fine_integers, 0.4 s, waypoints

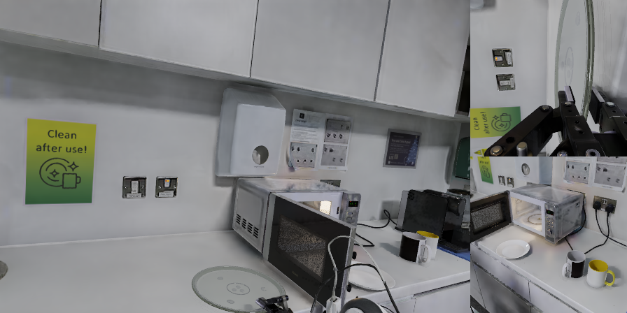R 435 528 24, 99 3 -10, -10 -1 -99, 21. Camera -121 975 474, 86 -50 -10, -49 -87 11
43467,52846,2423,-13030,12581,-11433,2077

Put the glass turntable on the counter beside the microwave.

43771,52945,3071,-15240,14731,-9681,2861
